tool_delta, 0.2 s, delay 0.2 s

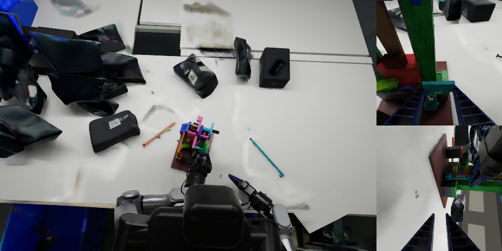R 241 1237 214, -72 30 63, -20 -95 23, 20. L 100 1186 327, 26 37 89, 96 -1 -28, 47. Camera 1298, 2 93 38, 100 -2 0

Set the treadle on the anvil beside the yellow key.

R500500500500500500501 L500496500500500500455
